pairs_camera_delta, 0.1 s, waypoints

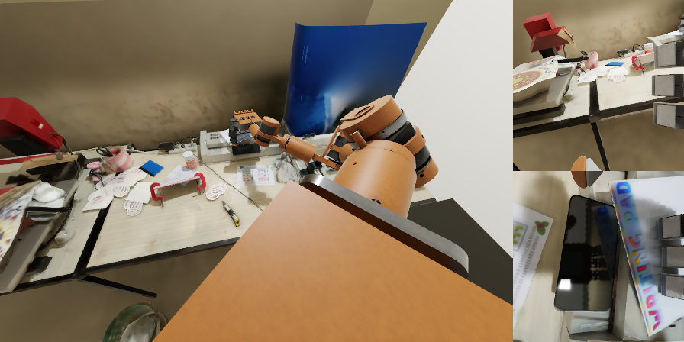R -105 -177 999, -13 85 51, -52 38 -76, 88, tips -131 -41 141, -192 -139 124, -170 -169 114, -145 -196 107. L -584 484 329, -74 -18 65, 48 -82 32, 87, tips -133 49 137, -180 148 125, -155 177 124, -127 200 113. Base. Head -52 48. Camera 783, 0 -65 -76

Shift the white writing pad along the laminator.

R: position x=+11 y=+0 z=+1 rotation rx=+0.1 ry=+0.9 rz=+0.2 grip=-1 thumb thumb_x=+0 thumb_y=+0 thumb_z=+0 index index_x=+0 index_y=+0 index_z=+0 middle middle_x=+0 middle_y=+0 middle_z=+1 ring ring_x=+0 ring_y=+0 ring_z=+1 | L: position x=+0 y=+0 z=+0 rotation rx=+0.1 ry=+0.0 rz=+0.1 grip=-1 thumb thumb_x=+0 thumb_y=+1 thumb_z=+0 index index_x=-1 index_y=+0 index_z=+0 middle middle_x=+0 middle_y=+0 middle_z=+0 ring ring_x=-1 ring_y=+1 ring_z=+0 | head pan=+0.3 tilt=-0.1
